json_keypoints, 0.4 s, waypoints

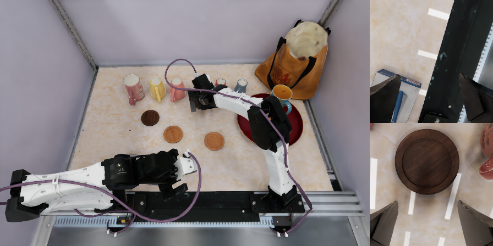R 443 -39 33, 56 10 -82, 18 -98 1, 87. L 64 71 143, 17 -65 -74, -96 -28 2, 86. Camera -107 17 855, 49 4 -87, 1 -100 -4
{"right": {"points": [376.2, -50.1, 131.5, 433.7, 13.8, 32.2, 452.8, -91.2, 33.1]}, "left": {"points": [43.4, 148.8, 231.4, 12.7, 56.0, 143.9, 114.5, 85.4, 141.3]}}

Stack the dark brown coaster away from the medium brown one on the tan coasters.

{"right": {"points": [384.3, -40.1, 127.0, 448.2, 24.3, 31.9, 464.8, -81.6, 31.8]}, "left": {"points": [39.7, 154.2, 218.6, 7.8, 70.0, 122.9, 111.0, 98.7, 123.1]}}
